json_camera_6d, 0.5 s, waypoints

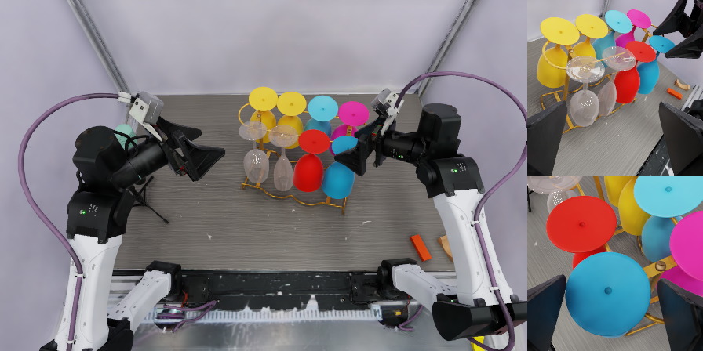R 202 -72 747, -77 -32 56, 60 -65 46, 87. L -116 -69 641, 77 -54 35, 62 47 -63, 87. Camera 965, -2 -50 -87
{"right": {"position": [0.202, -0.072, 0.747], "rotation": [-0.223, -0.688, -0.691, 0.604, -0.654, 0.456], "gripper": 0.087}, "left": {"position": [-0.116, -0.069, 0.641], "rotation": [-0.171, -0.702, -0.691, 0.619, 0.469, -0.630], "gripper": 0.087}}

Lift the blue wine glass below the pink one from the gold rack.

{"right": {"position": [0.201, -0.071, 0.747], "rotation": [-0.223, -0.691, -0.687, 0.607, -0.650, 0.457], "gripper": 0.087}, "left": {"position": [-0.116, -0.069, 0.641], "rotation": [-0.171, -0.702, -0.692, 0.619, 0.470, -0.630], "gripper": 0.087}}
